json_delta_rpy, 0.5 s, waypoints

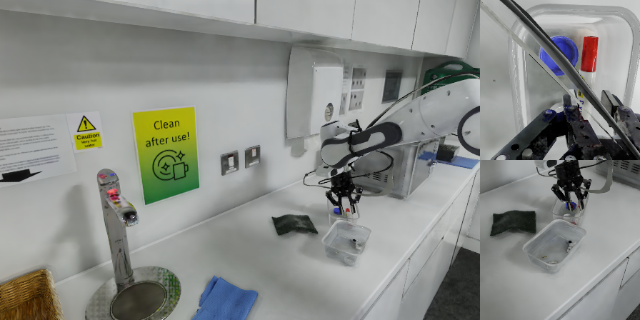R 609 -218 36, -23 -15 -96, -77 -58 27, 31. Camera 143 647 523, 76 -58 -30, -61 -79 -1

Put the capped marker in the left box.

{"arm": {"position": {"x": 5.4, "y": -3.4, "z": -4.7}, "rotation": {"roll": -0.4, "pitch": -1.1, "yaw": -1.1}, "grip": 0.35}}
